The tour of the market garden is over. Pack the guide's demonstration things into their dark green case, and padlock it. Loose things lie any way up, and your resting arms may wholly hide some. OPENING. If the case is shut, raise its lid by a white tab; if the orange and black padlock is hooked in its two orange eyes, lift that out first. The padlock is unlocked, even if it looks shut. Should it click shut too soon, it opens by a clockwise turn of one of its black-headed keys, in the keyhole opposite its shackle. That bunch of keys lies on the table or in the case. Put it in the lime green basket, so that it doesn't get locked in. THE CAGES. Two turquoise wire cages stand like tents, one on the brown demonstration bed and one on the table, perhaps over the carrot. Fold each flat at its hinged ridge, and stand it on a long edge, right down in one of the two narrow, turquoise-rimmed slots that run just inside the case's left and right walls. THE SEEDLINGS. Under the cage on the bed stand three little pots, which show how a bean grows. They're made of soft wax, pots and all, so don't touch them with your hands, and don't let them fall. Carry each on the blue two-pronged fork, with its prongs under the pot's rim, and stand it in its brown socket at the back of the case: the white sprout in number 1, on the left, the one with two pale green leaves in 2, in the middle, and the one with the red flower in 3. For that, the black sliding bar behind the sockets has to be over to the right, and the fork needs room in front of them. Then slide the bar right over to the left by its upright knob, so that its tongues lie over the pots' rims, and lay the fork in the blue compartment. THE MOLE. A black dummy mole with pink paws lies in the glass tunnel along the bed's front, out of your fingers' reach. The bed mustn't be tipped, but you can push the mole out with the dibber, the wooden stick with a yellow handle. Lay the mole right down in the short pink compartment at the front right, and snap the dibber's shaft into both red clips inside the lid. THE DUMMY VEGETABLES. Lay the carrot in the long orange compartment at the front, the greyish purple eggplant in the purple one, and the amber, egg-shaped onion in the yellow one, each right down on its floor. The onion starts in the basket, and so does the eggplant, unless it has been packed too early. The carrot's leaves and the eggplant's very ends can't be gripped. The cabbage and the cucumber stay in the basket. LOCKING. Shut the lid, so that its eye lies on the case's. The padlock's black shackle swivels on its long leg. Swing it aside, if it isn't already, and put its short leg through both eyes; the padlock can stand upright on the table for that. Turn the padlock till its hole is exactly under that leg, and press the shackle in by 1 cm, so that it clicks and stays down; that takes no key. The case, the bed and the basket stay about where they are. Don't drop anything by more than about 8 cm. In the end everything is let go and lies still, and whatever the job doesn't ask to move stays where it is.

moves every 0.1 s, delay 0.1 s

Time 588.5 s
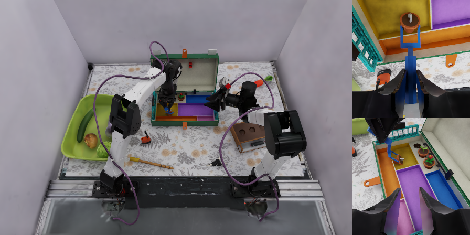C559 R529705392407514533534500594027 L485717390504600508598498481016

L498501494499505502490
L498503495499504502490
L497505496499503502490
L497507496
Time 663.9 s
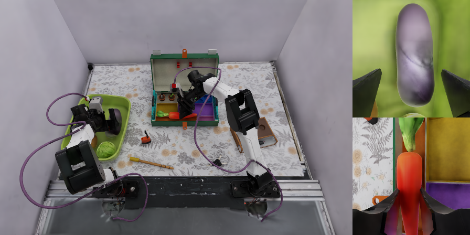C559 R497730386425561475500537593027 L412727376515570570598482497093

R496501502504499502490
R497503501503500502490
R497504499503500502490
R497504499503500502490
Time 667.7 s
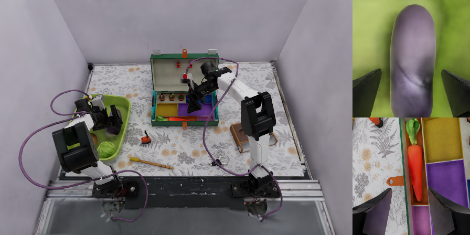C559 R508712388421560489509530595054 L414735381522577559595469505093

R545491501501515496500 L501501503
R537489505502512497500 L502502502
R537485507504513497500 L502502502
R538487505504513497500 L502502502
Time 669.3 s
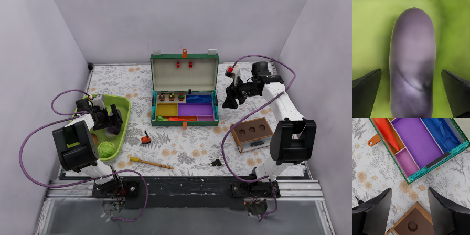C559 R550698386429563531552519583054 L414736382523577560595468505093

R543504501501514497500
R541503502502513497500
R534502502502510497500
R528504501501508497500
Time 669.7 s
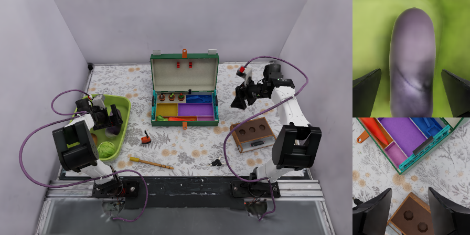C559 R561697385433563540562517576054 L414736382523577560595468505093

R525505502501507497500
R522506501500506497500
R520506501500505497500
R519505502501505497500
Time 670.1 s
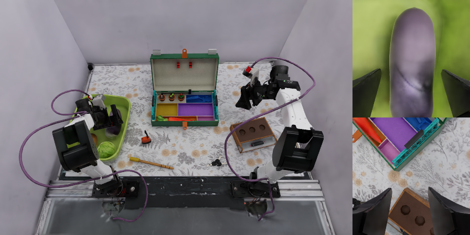C559 R566697385436562545567516573054 L414736382523577560595468505093

R519505501501505497500
R518505501501505497500
R518504501501505497500
R515505502500504497500
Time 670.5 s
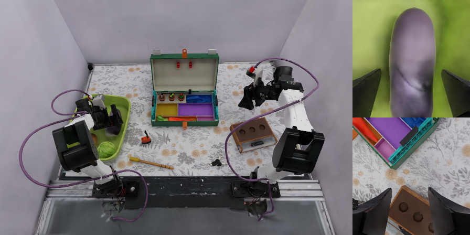C559 R569696385438562548569515571054 L414736382523577560595468505093

R512506502500503497500
R510507502500502497500
R509507502
R509507502
R509506502
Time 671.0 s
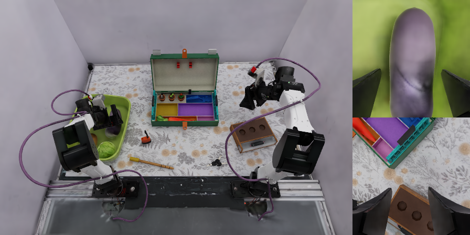C559 R570696385439562549570514570054 L414736382523577560595468505093

R508506502
R506504501
R503503501
R501502500
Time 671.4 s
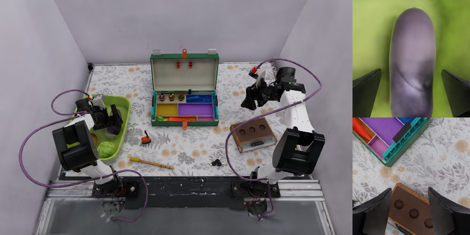C559 R572697385441563550572512569054 L414736382523577560595468505093

hold
hold
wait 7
L500500500500500500460
L500500500500500500460
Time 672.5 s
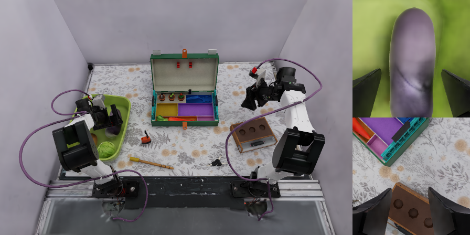C559 R573697385441564550572512569054 L414736382523577560595468505088

L500500500500500500460
L499500500500500500460
L500500500500500500460
L500500500500500500460
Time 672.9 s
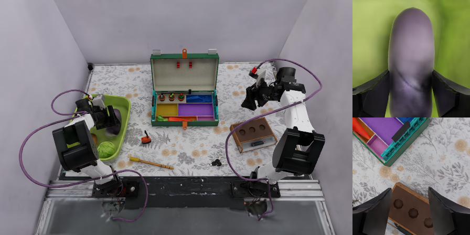C559 R573698385441564550572512569054 L414736382523577560595468504059

L500500500500500500460
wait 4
L500482500
L500463500
L501450500501501501490
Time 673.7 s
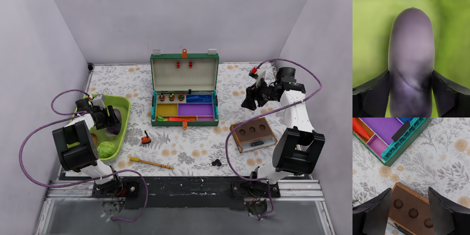C559 R573698385441564550572512569054 L415735381523577559595468505059

L502443499502502502490
L512440495502510502490
L521440490500517502490
L527438488499524503490
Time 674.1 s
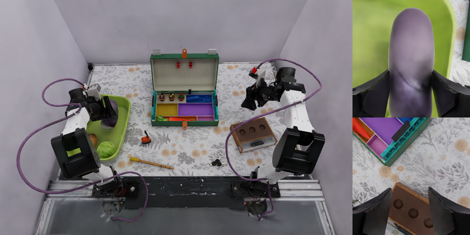C559 R573698385441564550572512569054 L414717384523575562595470501059

L531435487500528504490
L537444487501529504490
L543456487501530503490
L549480489500528502490
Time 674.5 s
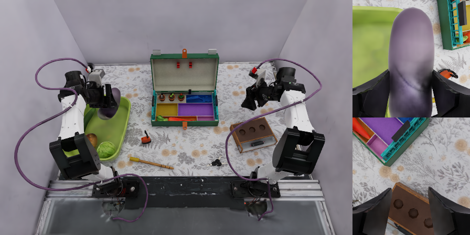C559 R573698385441564550572512569054 L422696386534574558594476476059

L550496493499526501490
L544506497499521500490
L541510503501519500490
L540509507503518500490
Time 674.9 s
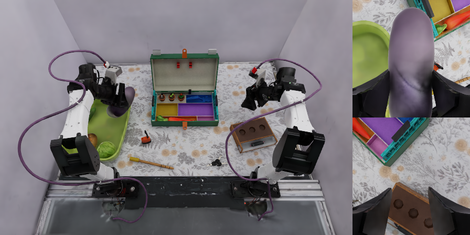C559 R573698385441564550572512569054 L437694384546575548586477454059

L543509511505518500490
L531508510505514500490
L531509512506513500490
L532509513506514500490
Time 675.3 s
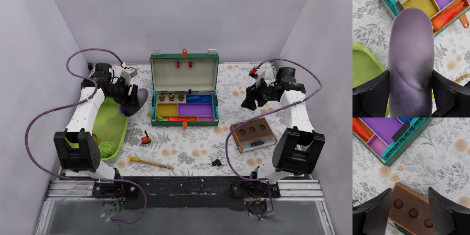C559 R573698385441564550572512569054 L449696385553574541577478440059

L540512514507517500490
L533511510505514500490
L532509512506514500490
L533506513507514500490
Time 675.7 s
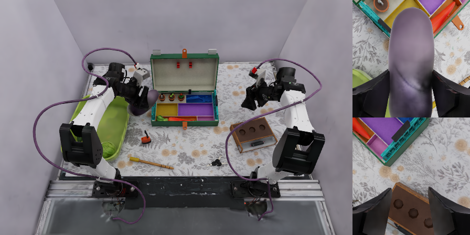C559 R573698385441564550572512569054 L459700387557574535569480430059

L541508516508517500490
L534504513507514499490
L533503514508514499490
L534502515508514498490
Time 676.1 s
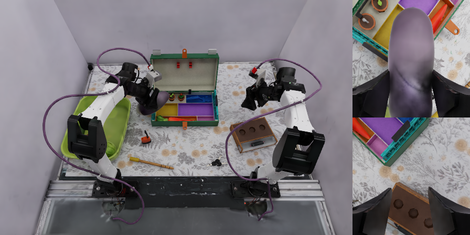C559 R573698385441564550572512569054 L471705389561574528558482420059

L542503518509517499490
L535503514507514499490
L535504512507514499490
L534504512507515498490
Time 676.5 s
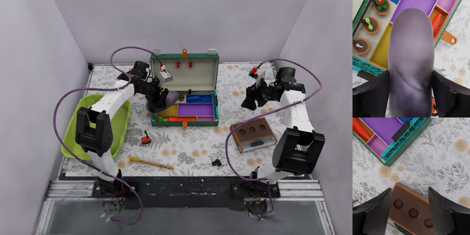C559 R573698385441564550572512569054 L481707392564573523547486413059

L542504515508517498490
L535503512507515498490
L536505510506515498490
L535504510506515499490
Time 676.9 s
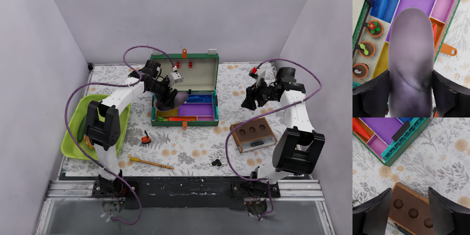C559 R573698385441564550572512569054 L492710395567572517535489407059

L542505513507518499490
L533506507505515499490
L532509502503515500490
L529509502502514500490
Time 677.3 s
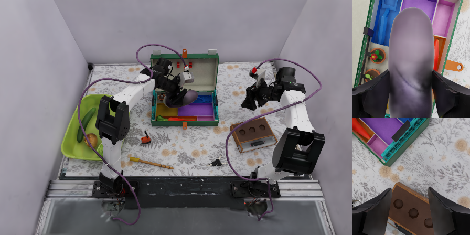C559 R573698385441564550572512569054 L503712399569571512522495402059

L532506506503515499490
L531507503503515499490
L522508497501512500490
L515505496500509500490
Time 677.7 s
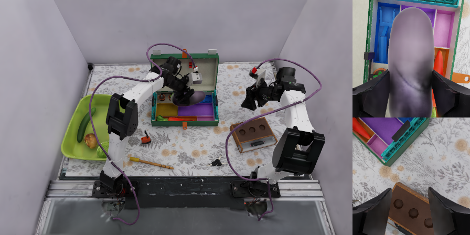C559 R573698385441564550572512569054 L512714402570571506510499401059

L509506497500507500490
L507508498500506499490
L506511497500505500490
L506512497499505500490
